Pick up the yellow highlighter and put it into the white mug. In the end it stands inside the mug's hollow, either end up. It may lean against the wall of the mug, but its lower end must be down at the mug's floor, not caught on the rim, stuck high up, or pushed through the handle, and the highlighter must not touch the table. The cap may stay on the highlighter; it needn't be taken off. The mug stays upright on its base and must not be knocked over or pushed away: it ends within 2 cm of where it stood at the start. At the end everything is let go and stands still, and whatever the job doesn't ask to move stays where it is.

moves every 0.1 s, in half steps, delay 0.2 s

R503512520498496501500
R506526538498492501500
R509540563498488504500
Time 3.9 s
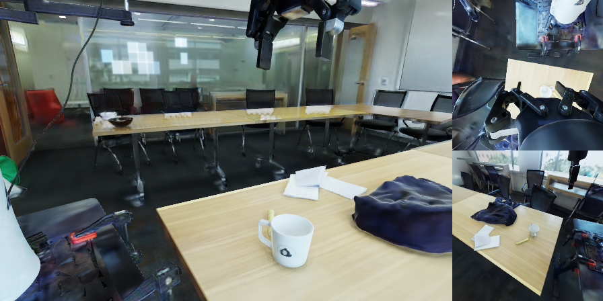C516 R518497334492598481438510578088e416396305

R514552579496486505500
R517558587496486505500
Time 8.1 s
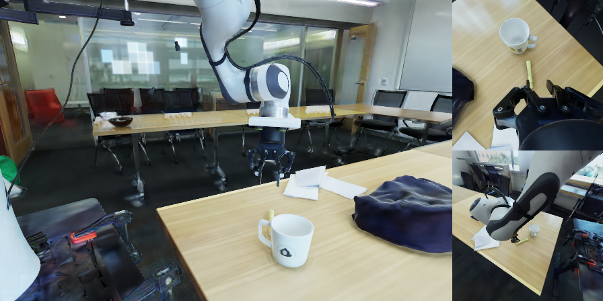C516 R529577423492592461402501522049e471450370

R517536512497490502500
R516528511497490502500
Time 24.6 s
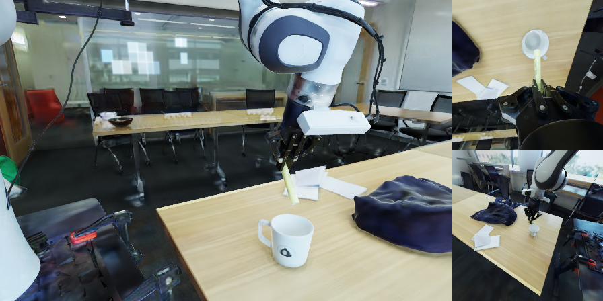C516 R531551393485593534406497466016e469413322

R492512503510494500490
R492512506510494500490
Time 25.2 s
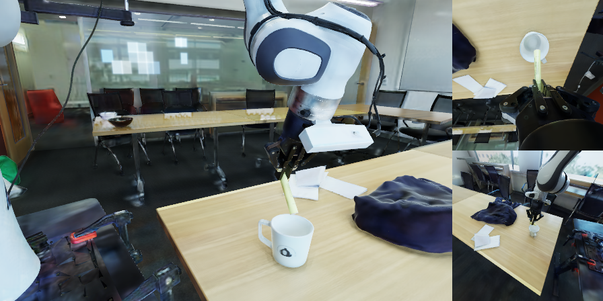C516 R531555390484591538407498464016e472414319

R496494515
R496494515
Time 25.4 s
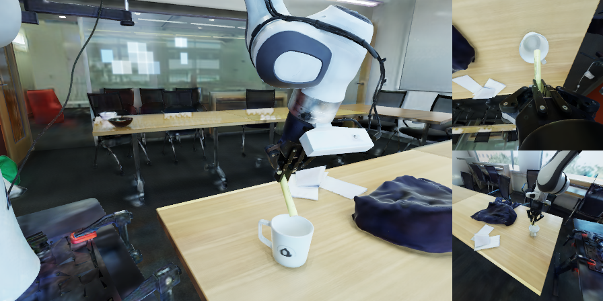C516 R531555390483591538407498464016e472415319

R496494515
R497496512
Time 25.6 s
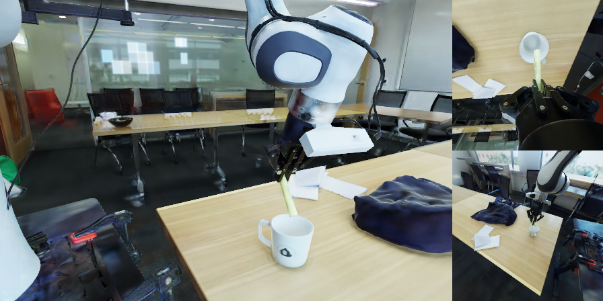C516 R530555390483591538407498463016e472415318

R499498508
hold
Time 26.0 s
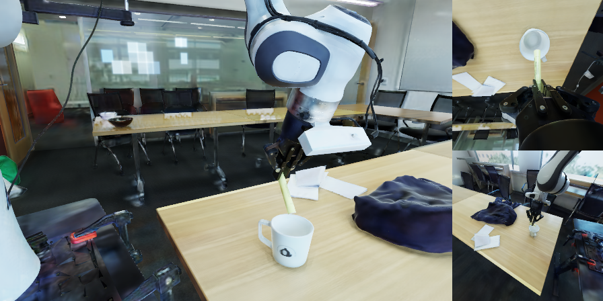C516 R530555392483590540407499462016e472415318

hold
hold
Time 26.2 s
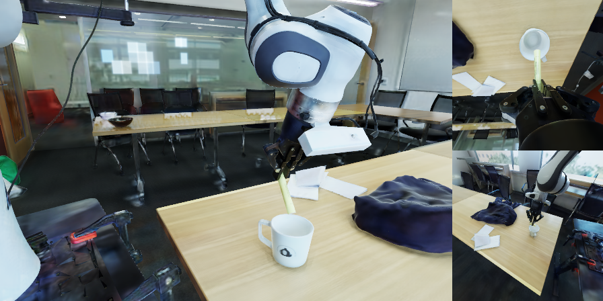C516 R530555392483590540407499462016e472415318

hold
R507526492511500504490
R511554482522500509490
R511552482520500507490
R516568475524502509490
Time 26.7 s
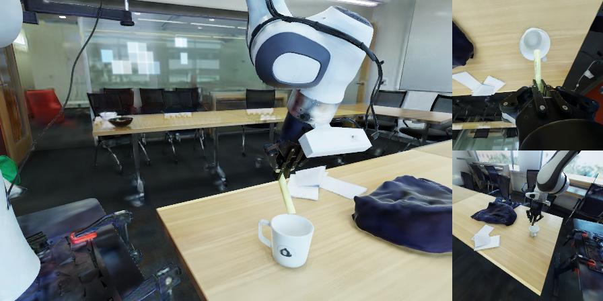C516 R530556391482589542408499462016e474417316

R517576480528502511490
R513558490523500508490
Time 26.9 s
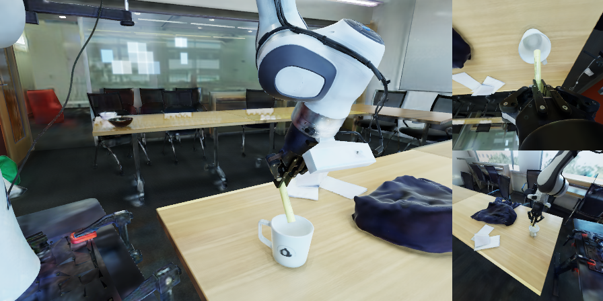C516 R531561388480586547407499462016e478420312

R514558492524500509490
R512558493524500509490
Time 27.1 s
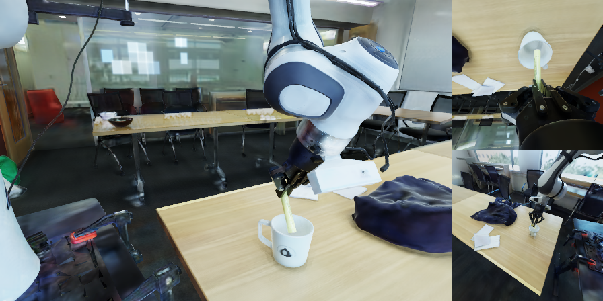C516 R532566386478582553407499463016e482425308

R508550497519500508490
R504544499513498508490
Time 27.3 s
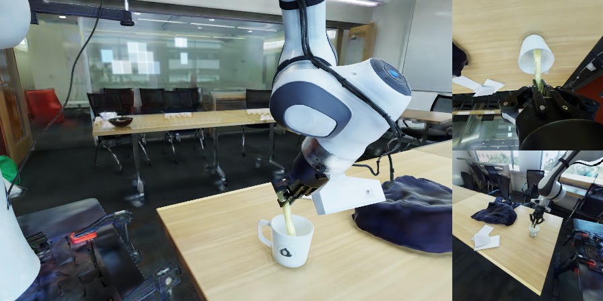C516 R533570385477579557407500463016e486430304

R501530504508498504490
R498520507504496502490
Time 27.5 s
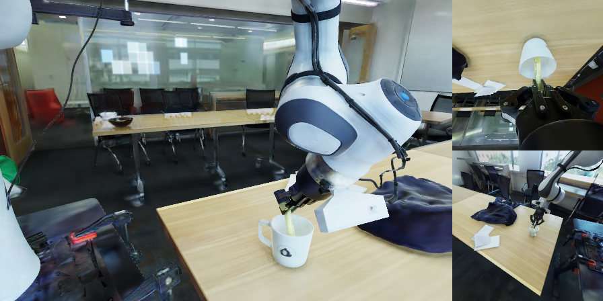C516 R534574384477576560407500464016e488435301

R496510505501496502516
R495504504500496503516
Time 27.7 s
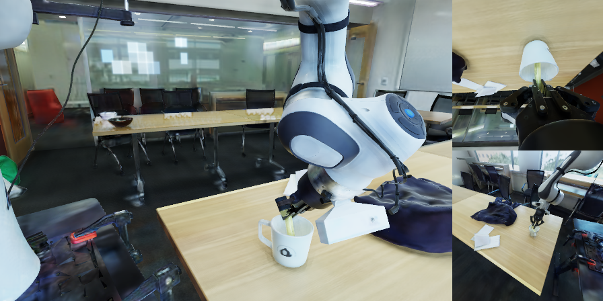C516 R534576384476575562407500464016e490437300

R494502502498496501516
R493500500498496501514
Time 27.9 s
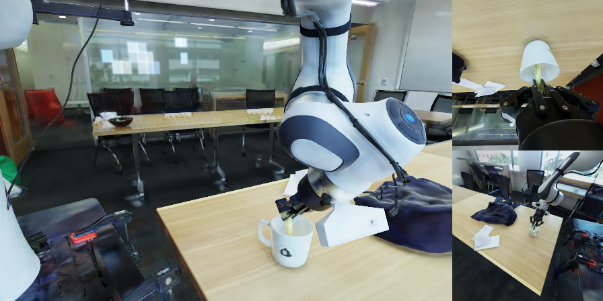C516 R534577384476575562407500464017e490438300

R491502502498496501505
R491502502
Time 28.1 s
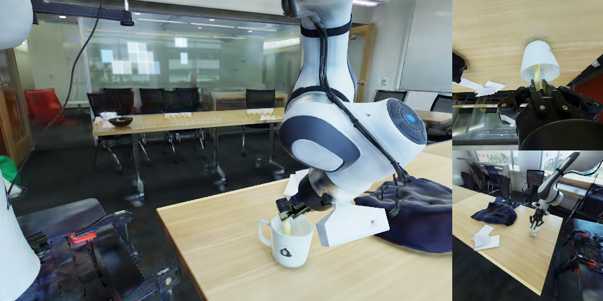C516 R534576385477575562407501464031e490438300

R492502499
R492502499
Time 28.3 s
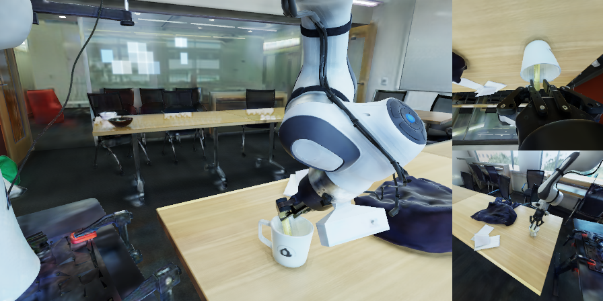C516 R534576385476575562407501464031e490438300

R495502496
R496502495
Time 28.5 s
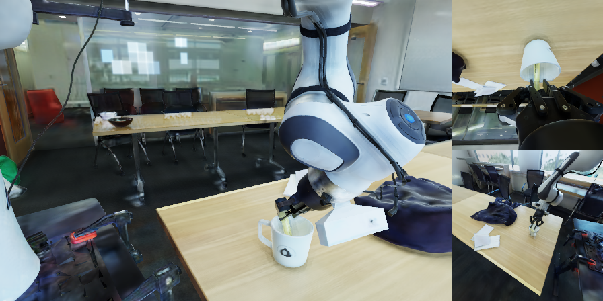C516 R534576385476575562407500463031e490438300

R498502494
R500502493
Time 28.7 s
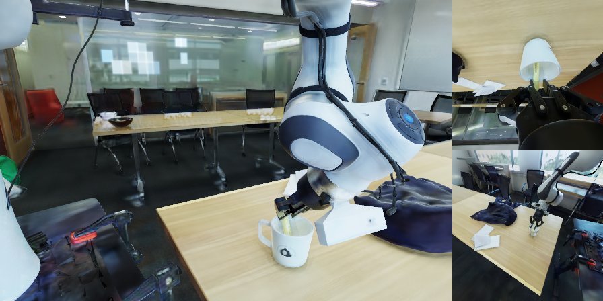C516 R533576385475574562407500463031e490438300

R503486488
R505468484
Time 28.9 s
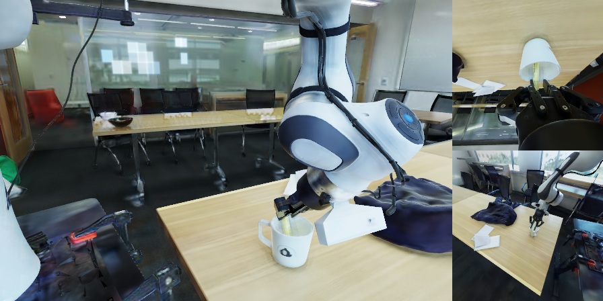C516 R533576385475575562407500463031e490438300

R511432474
R512402463
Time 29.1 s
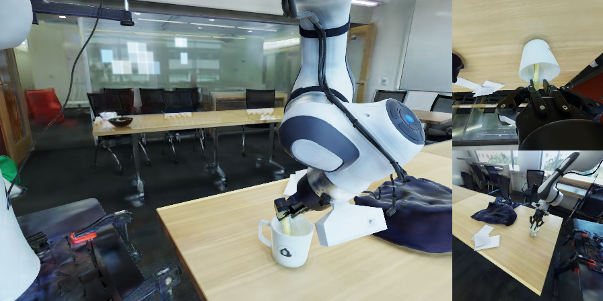C516 R533576385475575562407500462031e490437300

R513388458498502501523
R508384457498504501523
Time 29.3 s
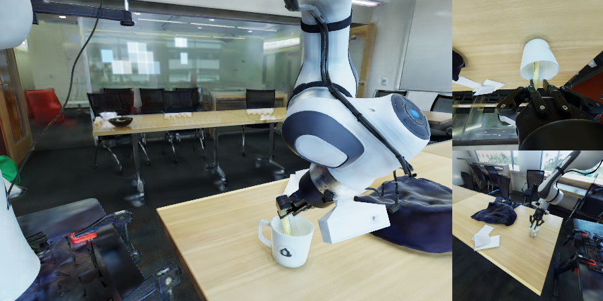C516 R535572383474575562408501461031e488435300

R496406465497504502540
R488430474497506502540
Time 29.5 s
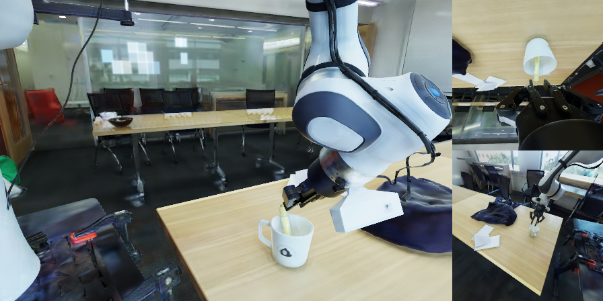C516 R538564380474574562408501460043e485430299

R482456486498506504536
R482476496498506504527
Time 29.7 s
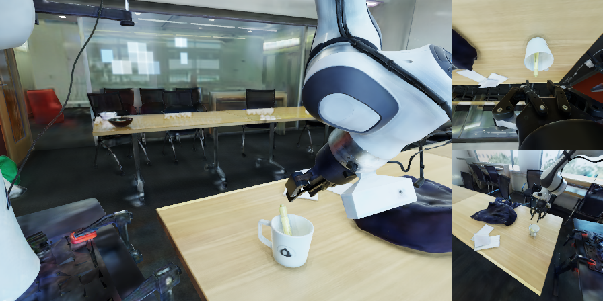C516 R539558377475575561408501460065e481425299

R483484500499506506518
R486488501501508504510
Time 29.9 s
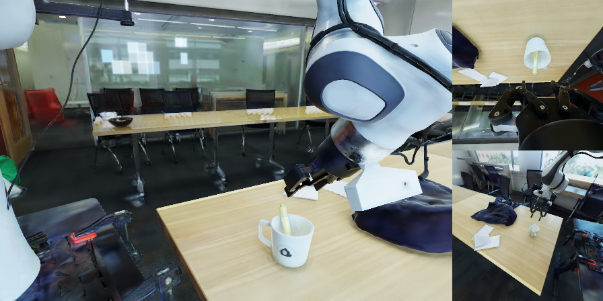C516 R538557377474575560408501460083e480424299

R488488501500508503500
R490488500500508503500
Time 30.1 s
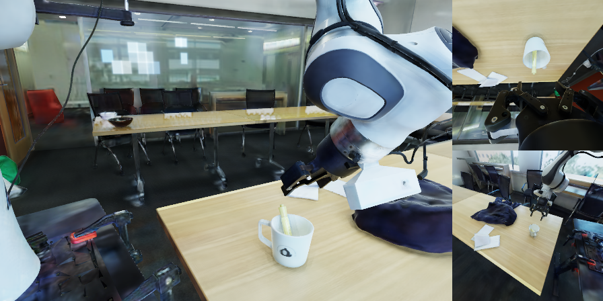C516 R538557377474575560409501460088e480424299

R493488500500506503500
R496490498
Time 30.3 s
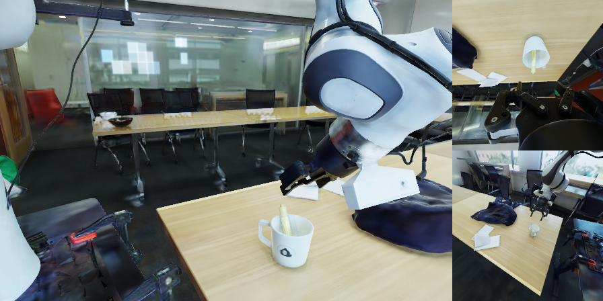C516 R537556377474575561408500461088e480424298

R499494498
hold
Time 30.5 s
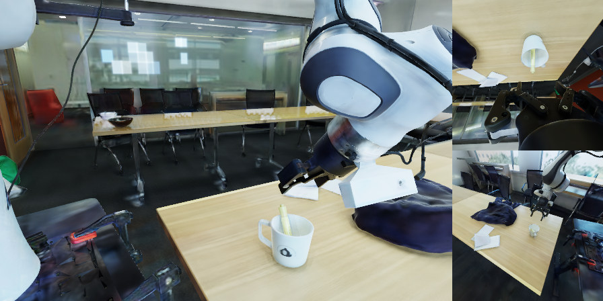C516 R536555377474575561408499462088e479423298

hold
R501502502
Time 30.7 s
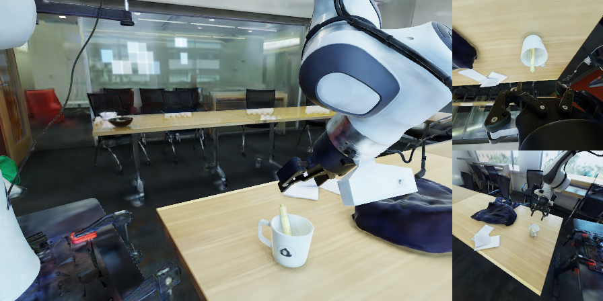C516 R536555377474575561407499462088e479423298

R502504503
R504504502
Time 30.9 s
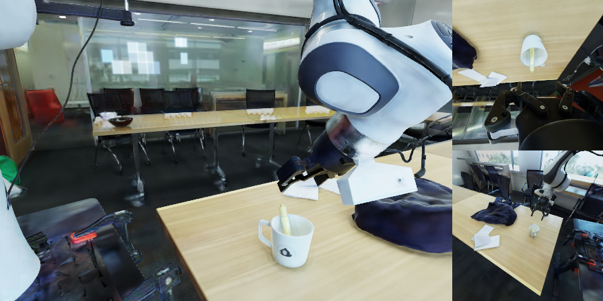C516 R536555377474575561407499462088e478422298

R504504502
R502502503
R502502503
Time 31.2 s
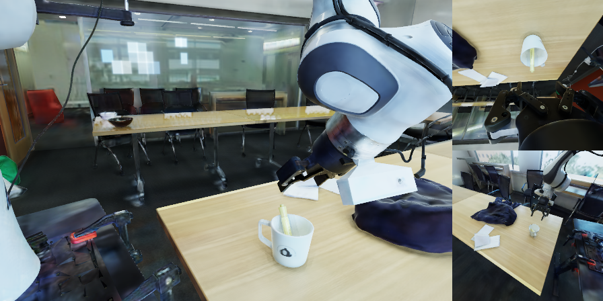C516 R536555377475575561407499463088e478422298

R501502502
hold
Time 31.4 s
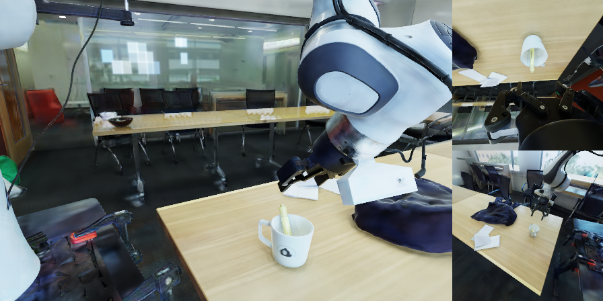C516 R536555377475575561407499463088e478422298

hold
hold
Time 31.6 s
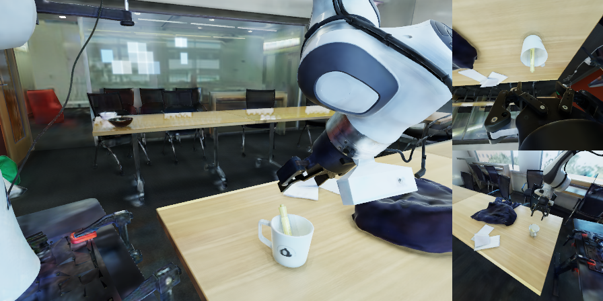C516 R536555377475575561407499463088e478422298

hold
hold
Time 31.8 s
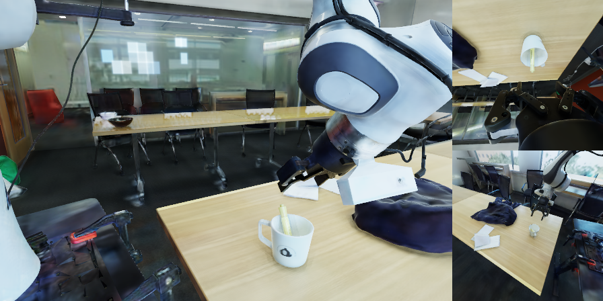C516 R536555377475575561407499463088e478422298

hold
hold
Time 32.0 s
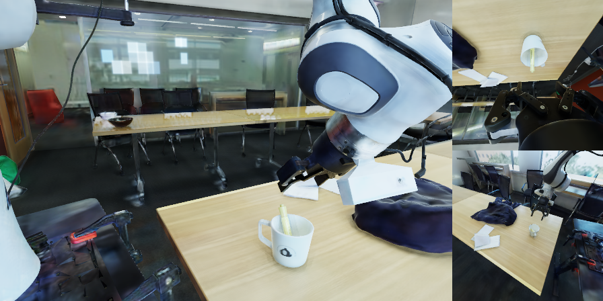C516 R536555377475575561407499463088e478422298

hold
hold
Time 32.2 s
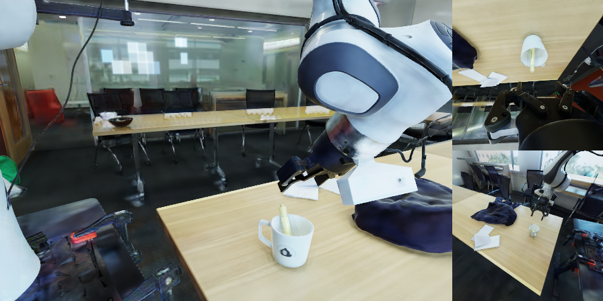C516 R536555377475575561407499463088e478422298

done
